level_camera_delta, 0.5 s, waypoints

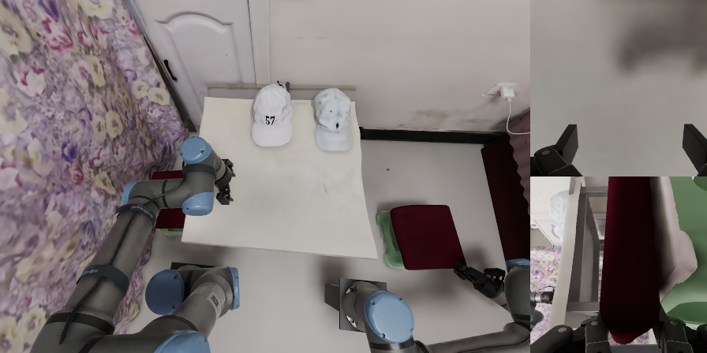R 781 1228 29, -78 0 62, -1 100 0, 36. L -159 883 284, 15 99 -2, 4 2 100, 88. Camera 1485, -4 94 35, 100 4 0

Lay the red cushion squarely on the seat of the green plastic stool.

R511500492500501500548 L430503501500499493500
